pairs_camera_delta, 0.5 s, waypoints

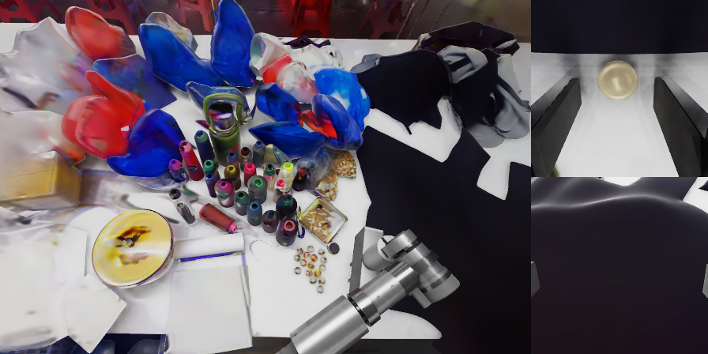R 763 345 564, -3 -62 79, 100 1 4, 80. L 237 259 693, 3 49 87, -26 84 -47, 36. Camera 744, 2 -48 -88

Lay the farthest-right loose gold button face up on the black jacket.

R: position x=-1 y=-1 z=-3 rotation rx=+0.0 ry=-0.1 rz=+0.0 | L: position x=+0 y=+3 z=+4 rotation rx=+0.1 ry=+0.1 rz=+0.2 grip=-1
